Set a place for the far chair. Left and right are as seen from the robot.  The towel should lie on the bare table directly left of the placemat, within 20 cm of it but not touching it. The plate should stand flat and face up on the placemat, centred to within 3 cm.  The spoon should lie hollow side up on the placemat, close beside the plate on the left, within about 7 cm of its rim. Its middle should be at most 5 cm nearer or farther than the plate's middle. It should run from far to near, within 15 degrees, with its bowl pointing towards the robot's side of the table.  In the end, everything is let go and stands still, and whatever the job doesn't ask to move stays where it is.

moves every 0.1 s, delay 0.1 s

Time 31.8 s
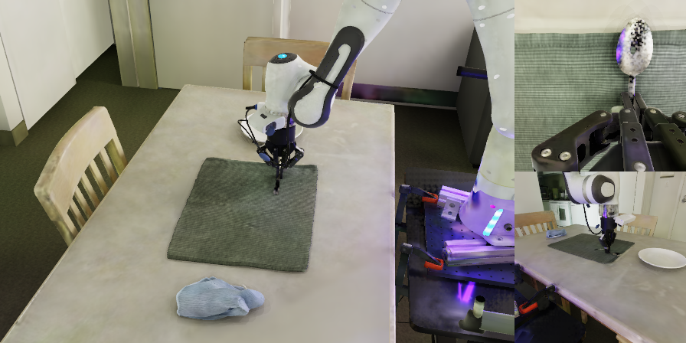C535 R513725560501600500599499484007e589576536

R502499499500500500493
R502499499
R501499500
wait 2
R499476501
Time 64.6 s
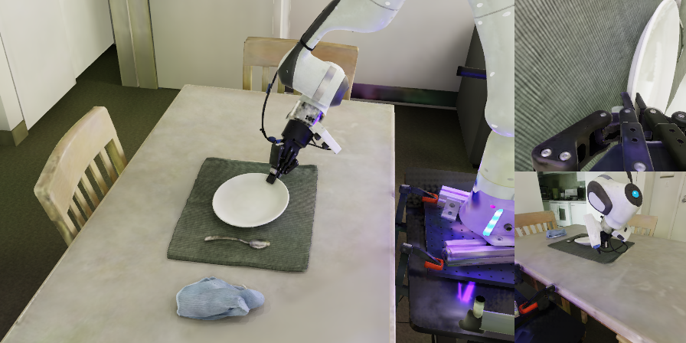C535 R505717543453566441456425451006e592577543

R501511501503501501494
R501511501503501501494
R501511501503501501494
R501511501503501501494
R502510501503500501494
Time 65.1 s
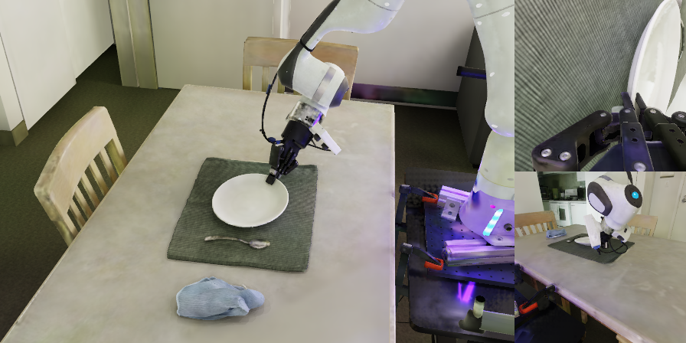C535 R505718543452565441456424452006e592578544

R502510501503500500493
R503508501
R503507501
R503506500
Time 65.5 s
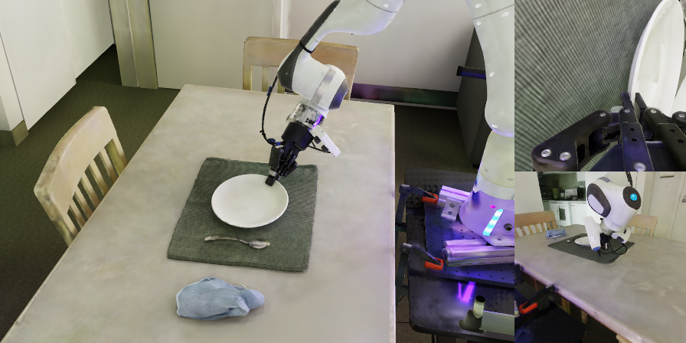C535 R505719543451566442457424451007e592578544

R503504500
R503503500
R503502500
R503501500
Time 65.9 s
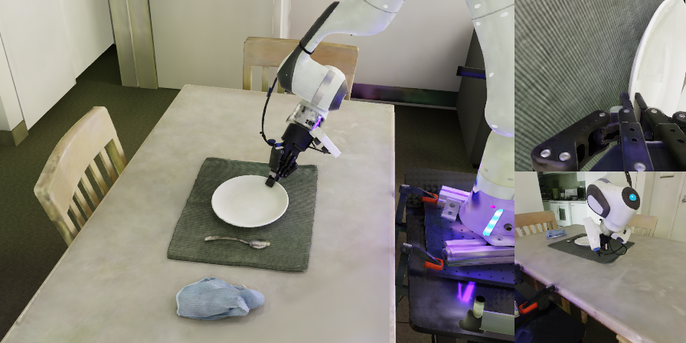C535 R505720544451566443457425450008e591578544

R503501500
R502500500
R502500500
R502500500
R502500500
R502500500
R502500500
R502500499
R502500499500500500524
R502500499500500500524
R502500499500500500523
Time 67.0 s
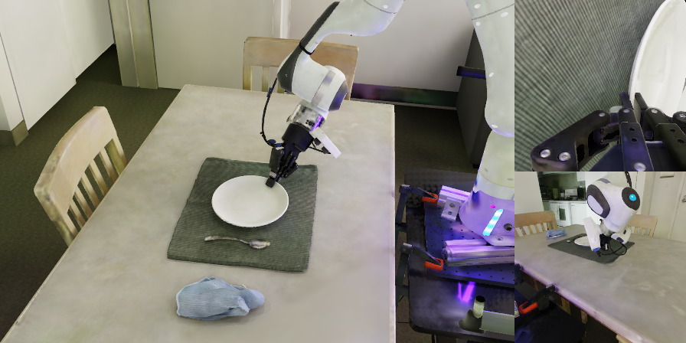C535 R506721544452567444456426449013e591579544

R498494498498500501515
R496492500499500501506
R498494501
R498494501
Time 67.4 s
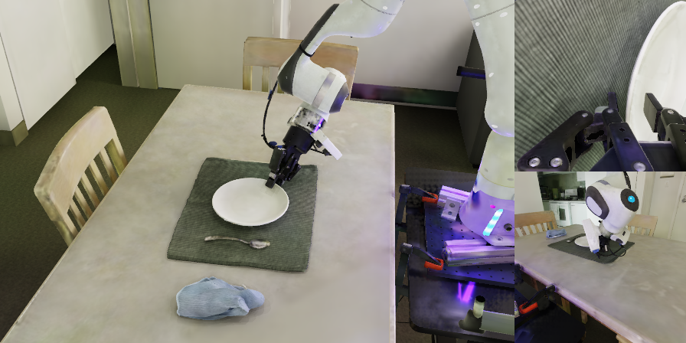C535 R506722543452567443457426449032e591579544

R498494501
R498494501
R498494501
R498494501
R498494501
R508482512
R518470523
R522451526
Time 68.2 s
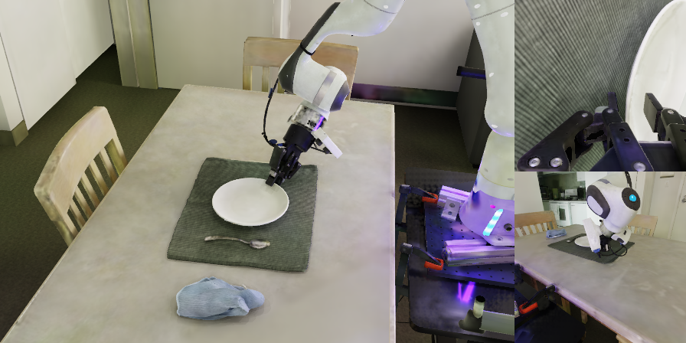C535 R507720545452567444457426448032e592578544

R524437522
R521427512
R519422504
R518423500
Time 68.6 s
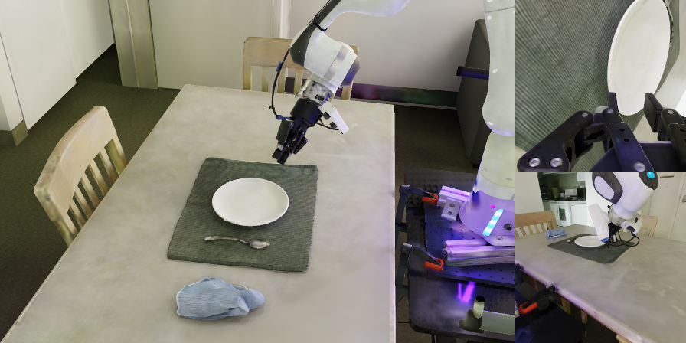C535 R511704555450566443459425449032e601570541

R518425499499501497500
R516449497499501497500
R513471495
R510491493
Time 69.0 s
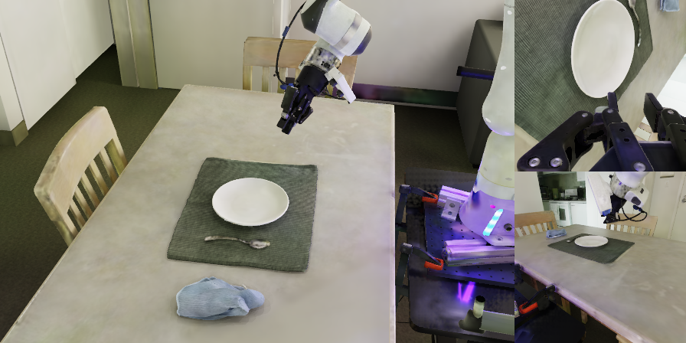C535 R513683557450566444458425449032e611561532

R507502493
R505505494
R504504495
R502502497
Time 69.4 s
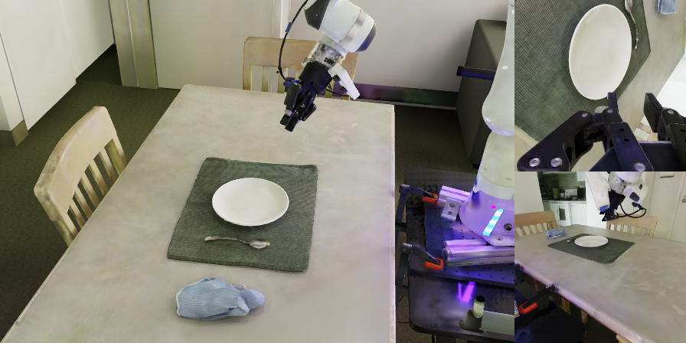C535 R515682556451566444457425449032e613560530

R500501498
hold
hold
hold
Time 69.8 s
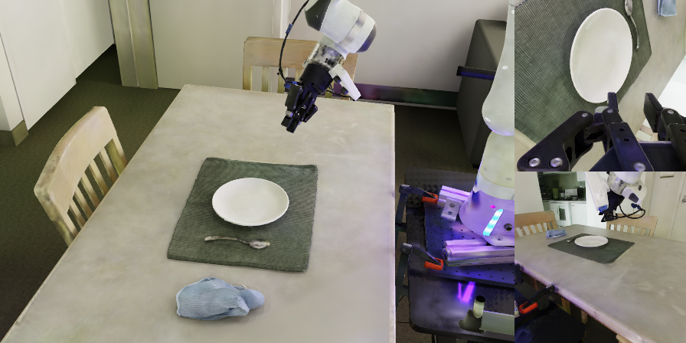C535 R516682555452566443456425450032e613560530

hold
hold
hold
hold
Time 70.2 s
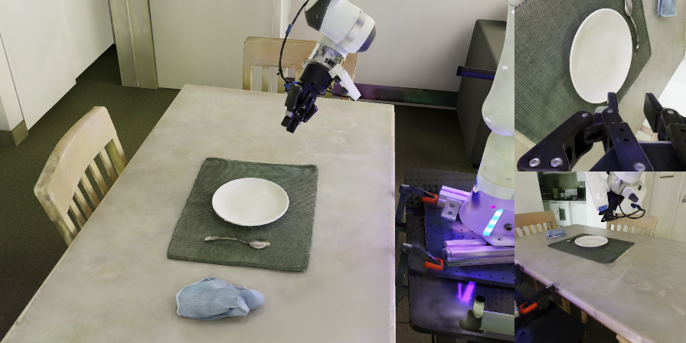C535 R516682555452566443456425450032e613560530

hold
hold
hold
hold
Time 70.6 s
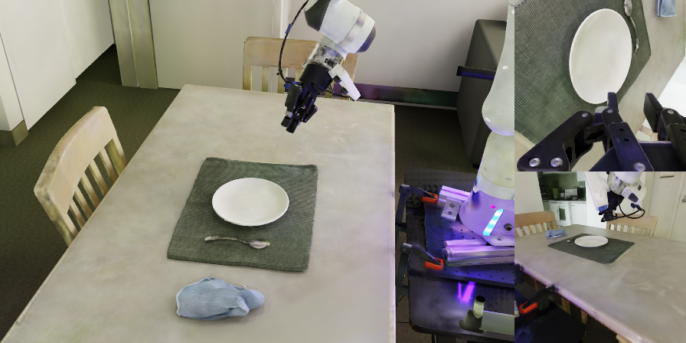C535 R516682555452566443457425450032e613560530

hold
hold
hold
hold
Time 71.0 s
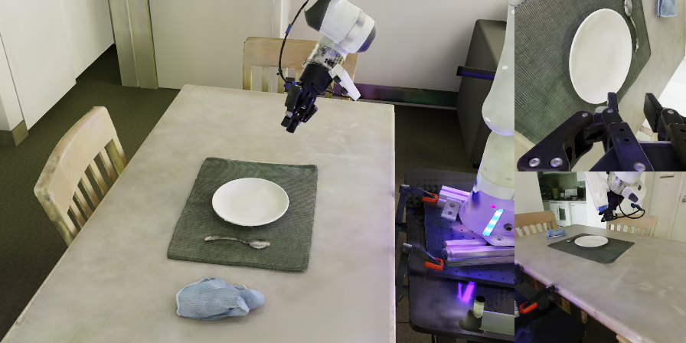C535 R516682555452566443457425450032e613560530

done
